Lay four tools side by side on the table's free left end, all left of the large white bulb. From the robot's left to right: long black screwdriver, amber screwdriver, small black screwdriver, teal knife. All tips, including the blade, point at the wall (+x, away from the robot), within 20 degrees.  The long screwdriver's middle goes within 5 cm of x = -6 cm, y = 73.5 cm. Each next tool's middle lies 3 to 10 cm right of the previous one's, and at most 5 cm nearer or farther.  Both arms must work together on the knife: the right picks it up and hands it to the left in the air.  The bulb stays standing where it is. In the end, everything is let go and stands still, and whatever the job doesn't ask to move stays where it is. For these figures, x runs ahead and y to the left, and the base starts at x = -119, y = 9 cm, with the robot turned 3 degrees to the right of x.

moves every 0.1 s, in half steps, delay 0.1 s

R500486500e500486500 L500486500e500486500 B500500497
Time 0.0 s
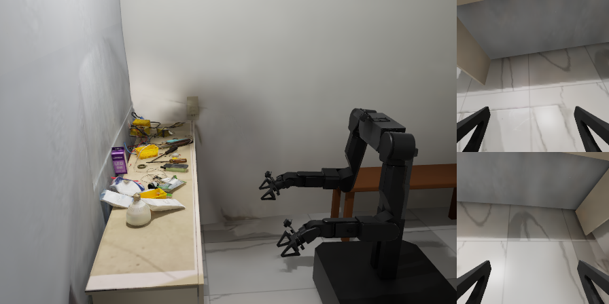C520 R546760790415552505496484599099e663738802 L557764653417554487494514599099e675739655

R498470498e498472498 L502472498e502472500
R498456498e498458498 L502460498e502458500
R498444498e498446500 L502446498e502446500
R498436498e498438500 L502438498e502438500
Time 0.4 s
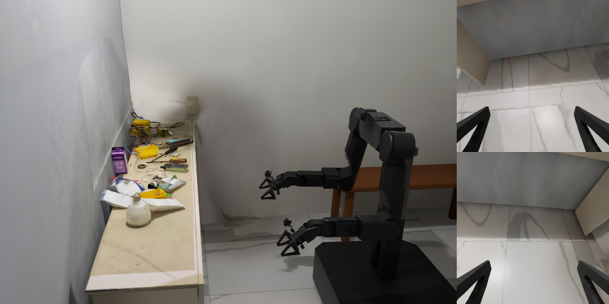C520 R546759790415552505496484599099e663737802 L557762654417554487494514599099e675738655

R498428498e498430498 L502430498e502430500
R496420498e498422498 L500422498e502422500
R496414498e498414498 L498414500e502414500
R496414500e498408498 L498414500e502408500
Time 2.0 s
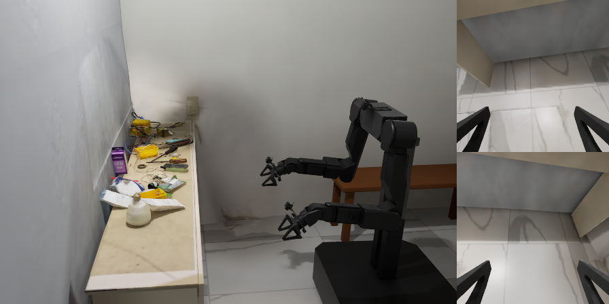C520 R547739790416553506497484599099e663724804 L558743653418556487493514599099e675725653

R494436498e503378482 L498438502e503378516
R492442498e503384482 L496442502e503384516
R494436500e503376482 L498436502e503376516
R494440500e503382482 L498442502e503382516
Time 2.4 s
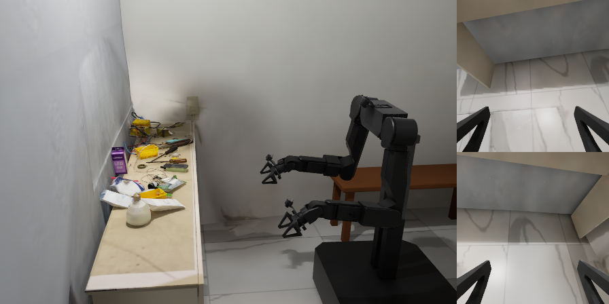C520 R547736790415553506497484599099e663721804 L558739653418555487493514599099e675722653

R494432500e503374482 L498434502e503374516
R494438500e503380482 L498440502e503380516
R494430500e503372482 L498432502e503372516
R494438500e503378482 L498438502e503378516
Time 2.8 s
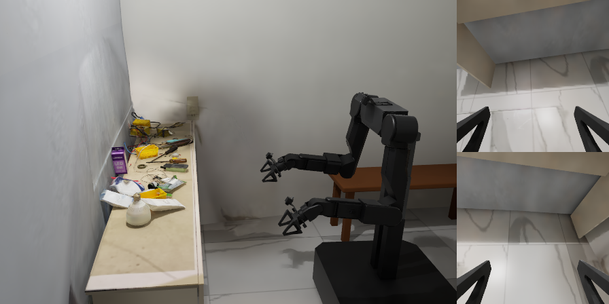C520 R547733790416553506497484599099e663718804 L558737653418556487493514599099e675719653

R492444500e503384480 L496444502e503384516
R494436500e503376482 L498436502e503376516
R496442500e503382482 L498442502e503382516
R494432500e503374482 L498434502e503374516
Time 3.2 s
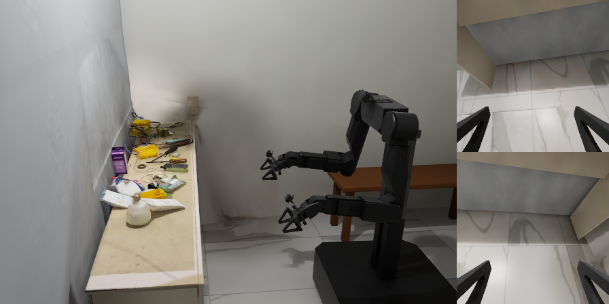C520 R547730790415553506497484599099e663715804 L558733653418555487493514599099e675716653

R494440500e503380482 L498440502e503380516
R494432500e503372480 L498432502e503372516
R494438500e503378482 L498438502e503378516
R494444500e503384482 L496444502e503384516
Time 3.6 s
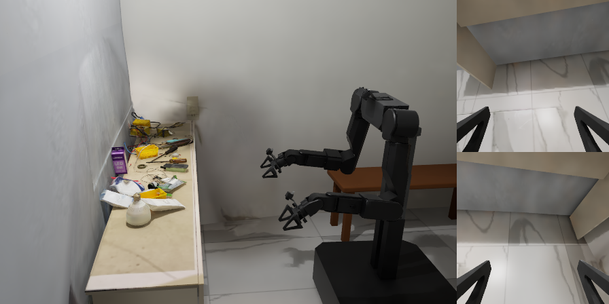C520 R547727790416553506497484599099e663712804 L558730653418556487493514599099e675713653

R494436500e503376482 L498436502e503376516
R496442500e503382482 L498442502e503382516
R494432500e503374480 L498434502e503374516
R494438500e503380482 L498440502e503380516
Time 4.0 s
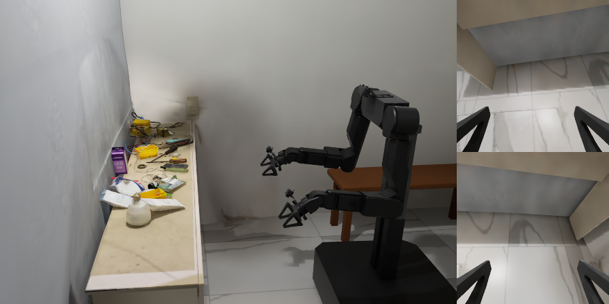C520 R547724790415553506497484599099e663709804 L558728653418555487493514599099e675710653

R494430500e503372482 L498432502e503372516
R494438500e503378482 L498440502e503378516
R492444500e503384480 L496444502e503384516
R494436500e503376480 L498436502e503376516
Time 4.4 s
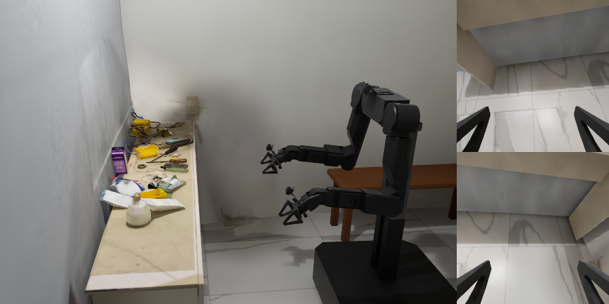C520 R547720790415552505497484599099e663706804 L558724653417555487493514599099e675707653

R496442500e503382482 L498442502e503382516
R494432500e503374482 L498434502e503374516
R494440500e503380480 L498440502e503380516
R494434500e503374480 L498436502e503374516
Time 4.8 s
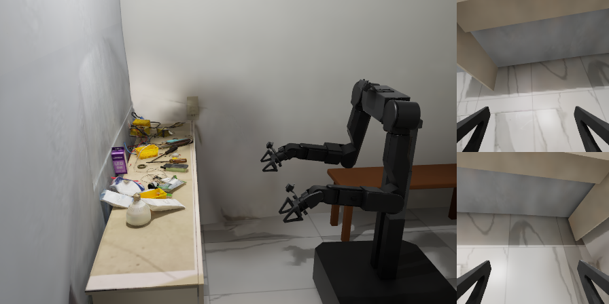C520 R547718790415553506497484599099e663703804 L558721653418556487493514599099e675704653

R494440500e503380482 L498442502e503380516
R494444500e503386482 L498446502e503386516
R494452500e503392482 L498454502e503392516
R496458500e503398482 L500458502e503398516
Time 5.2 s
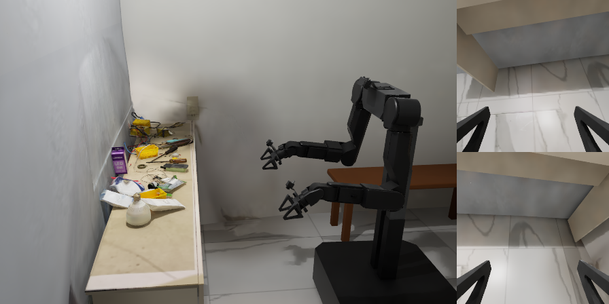C520 R546715790415552505497484599099e663700804 L558718653417554487493514599099e675701653

R496462500e503404482 L502466500e503402514
R498462500e503410482 L502468500e503408514
R498462500e503416484 L500468500e503414514
R498462500e503422484 L500466502e503420514
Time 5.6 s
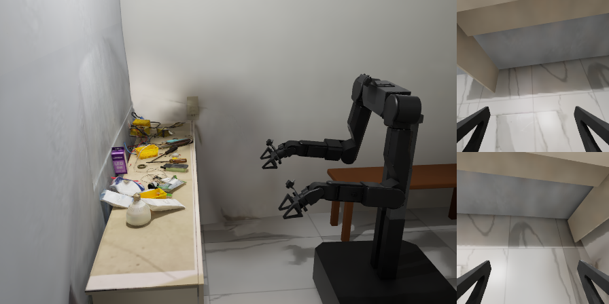C520 R546714791415552505496484599099e663697804 L557718653417554487494514599099e675698653

R498464498e503428484 L502466502e503426512
R500466498e503434486 L500464500e503432510
R500466498e503438490 L500466498e502436508
R500466502e502444492 L500466498e502442506
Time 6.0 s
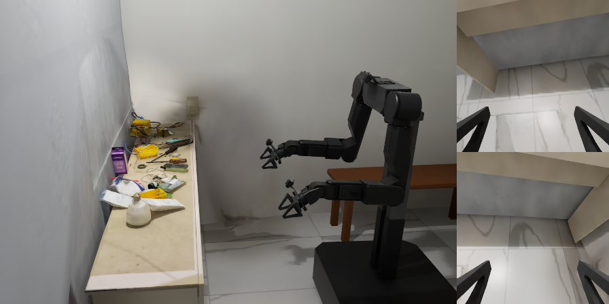C520 R546714790415552505496484599099e663694803 L557717654417554487494514599099e675695654

R500466502e502448494 L500466498e502448504
R502468500e502454496 L500466498e500454504
R502468498e502460498 L500466500e502460502
R500470498e502466498 L500468500e500466502
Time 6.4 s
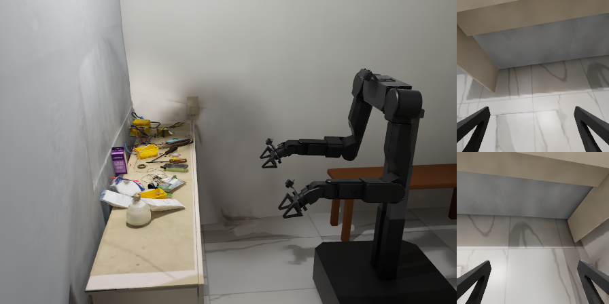C520 R546713790415553506497484599099e663691802 L557716653417554487494514599099e675692655

R500474498e500472498 L500474500e500470500
R500482498e502478498 L500480500e500476500
R500488498 L500486502
R502494498 L500490502
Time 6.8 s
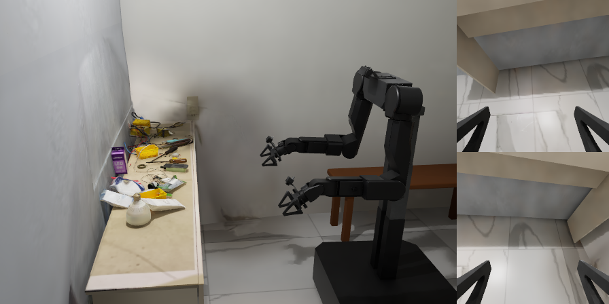C520 R546710790415553505497484599099e663689802 L557713653417554487494514599099e675690655

L500496502
hold
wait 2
R500496500498494500500 L499492514500508498500
R502492504498490500500 L498486526500516494500
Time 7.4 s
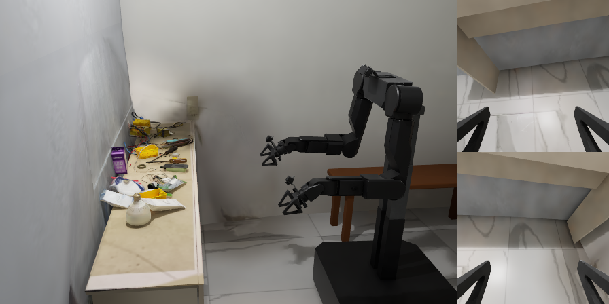C520 R546710789415553503494485599099e663688804 L557714654418555488495514599099e674689654

R503482514496482498491 L497468546497528490491
R504474526498476496491 L497450556495536488491
R503460544500472498490 L488432569493544490491
R506456536496466496495 L483424579493548488500
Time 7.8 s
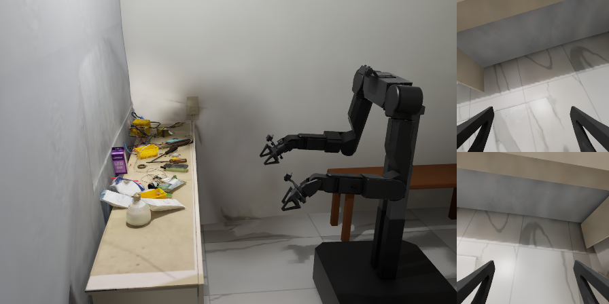C520 R548708788419556484475492597088e662684812 L559711667426567507522513597088e670687650

R506454540498464494491 L487426585491550485493
R500448540498464496494 L489430585489548487495
R497448546500464494492 L493434588487548487493
R503456544499464488495 L495438588485548485495
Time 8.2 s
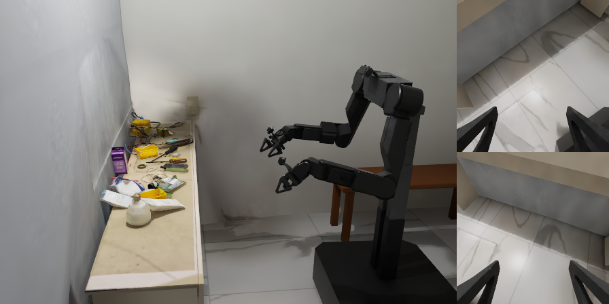C520 R550699791430558458447499585077e659676827 L559701686444578527557512581078e656682646

R501456548501464488492 L495440590483548485493
R499454544503464486494 L492442592483546485495
R501456546505468482491 L496452600483546483493
R501450548507470484494 L498454602481544483495e387432517
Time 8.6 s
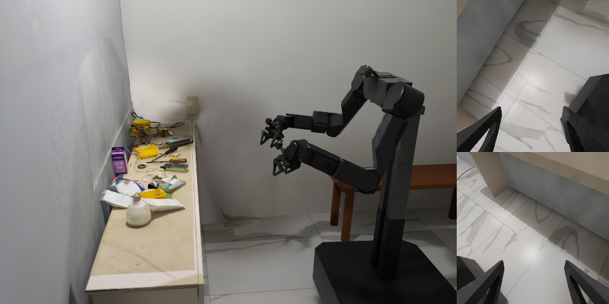C520 R552688797451563439426506567066e649663839 L560690704466588532583512555069e637674647

R501446552511474483492 L499460588481538485493e383402485
R499444556513478481495 L498468568477534491495
R494432560519488483492 L499476550471532490493
R494426566527498484494 L502476564473532486495e389362513
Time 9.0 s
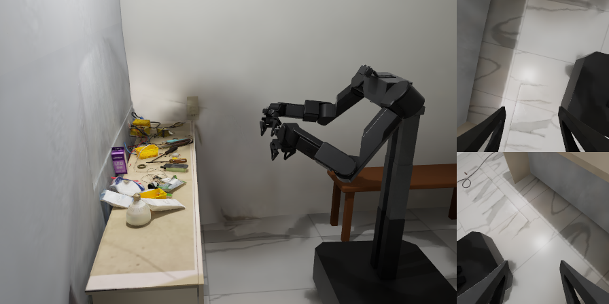C520 R552676805470572438417512554056e640648847 L562682724485594530595506529059e614655651

R494424560531508488492 L496466568468532492493e389346543
R491428554535518492495e497408544 L494462574466532492495
R494442532530516498492e504418538 L503468584468532492492
R500454530528514500494 L501472580472528492495e443372613
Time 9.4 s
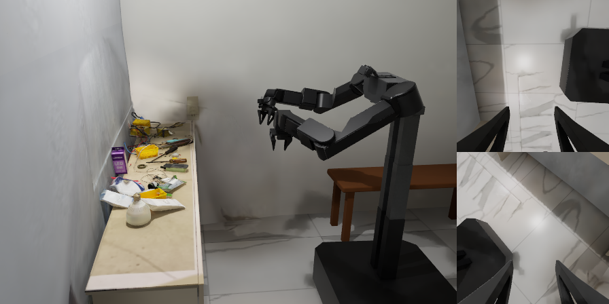C520 R550663816471585457424507565045e637635853 L563674741497599513600503504049e597629661

R501472518518510499491 L495480548476518495493e467398586
R502482506512506499494e503456516 L482484525480508503495
R502488506508504500500e503460514 L491494510490502499500
R509490515508500500500 L496504498e497482510
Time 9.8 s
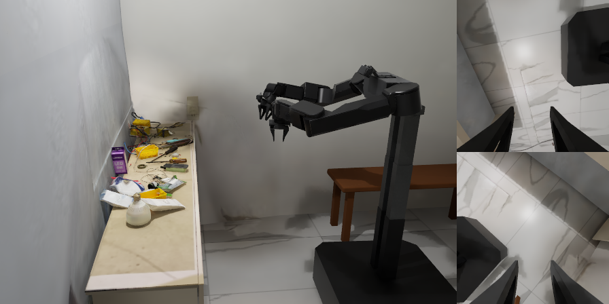C520 R549660818469589467429501570036e637628856 L563670750499600501600501493042e591615676

R506494508 L496502494
R504496504 L494496492
R504496506 L494494494
R504496506 L496496494
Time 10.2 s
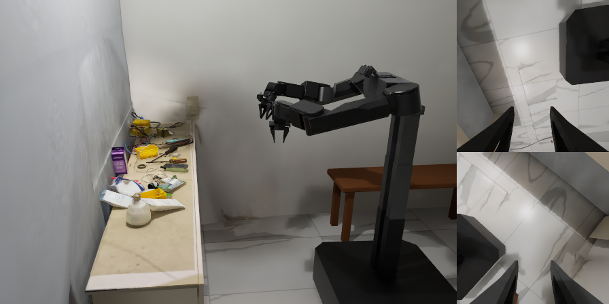C520 R550660818468589467429500570036e638626857 L564671750500600500600500493042e591614677

R504496508 L496496496
R502498506 L498498496
L498498496
hold
hold
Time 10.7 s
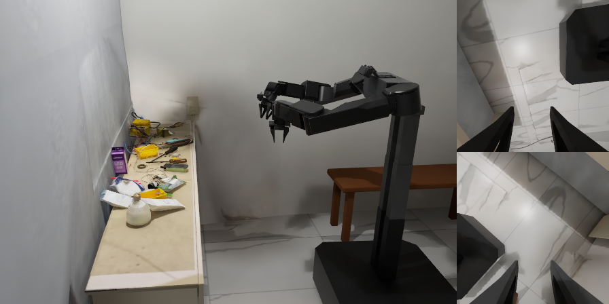C520 R550660819468589468429500570036e638626857 L564671750500600500600500493042e590614677

hold
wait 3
B504502498
B509503496
B514505494
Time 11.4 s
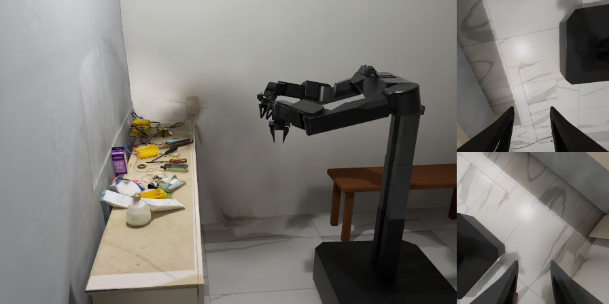C520 R550660819468589468429500570036e638626857 L563671750500600500600500493042e590613677

B517506494
B519507493
B519508493
B519508493
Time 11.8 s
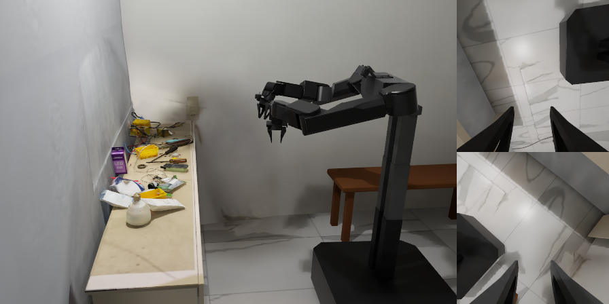C520 R547660819468589468430500571036e635626857 L559671750500600500600500492042e585613677

B519508493
B520508493
B520507492
B520507492
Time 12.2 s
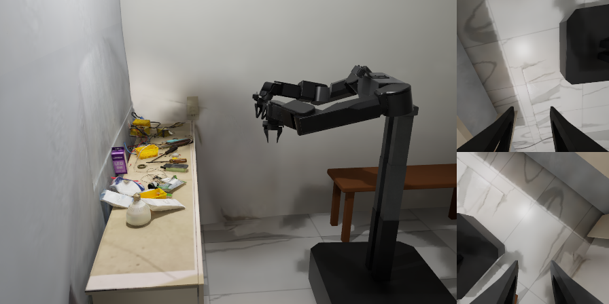C520 R543660820467589469431500572036e633626856 L555671750500600500600500491042e580613677

B519507493
B519508493
B519508493
B519508493
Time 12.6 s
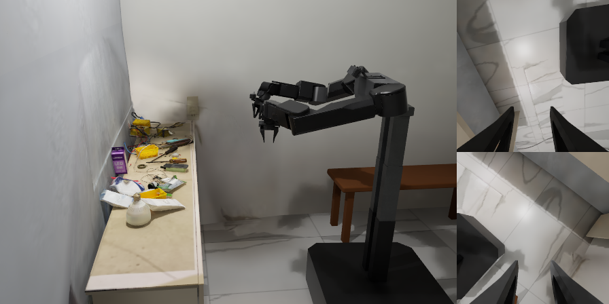C520 R540660820467589469432500573036e630626855 L550671750500600500599500489042e574613677

B519508492
B519507492
B519507492
B519507493
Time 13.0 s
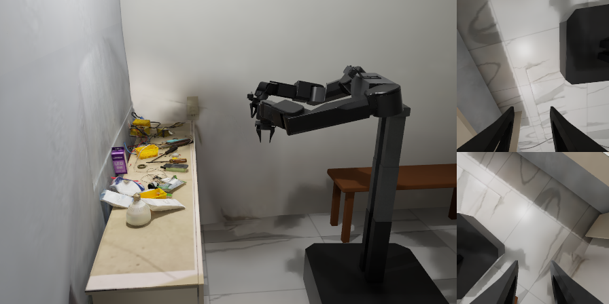C520 R536660821467589470433500574036e627626854 L546671751500600500599500488042e569613677

B519508493
B519508493
B519508493
B519508493
